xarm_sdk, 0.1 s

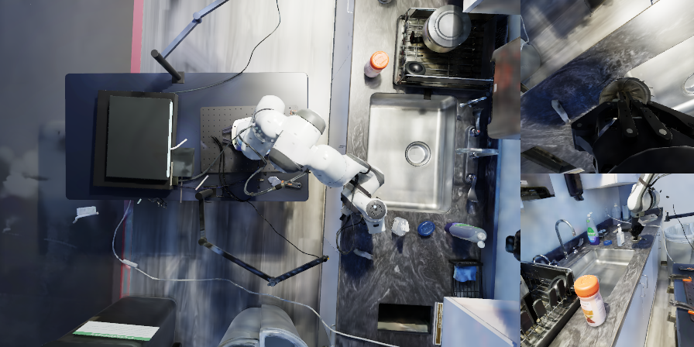R 440 -349 219, 13 -9 -99, 59 81 0, 9. Camera 47 -187 2157, -4 1 -100, 100 -3 -4
arm.set_servo_cartesian([439.6, -348.7, 219.5, 180.0, 9.3, 143.9])
arm.set_gripper_position(87)

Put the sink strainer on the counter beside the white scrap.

arm.set_servo_cartesian([423.8, -410.8, 212.1, 179.8, 10.2, 143.2])
arm.set_gripper_position(1)
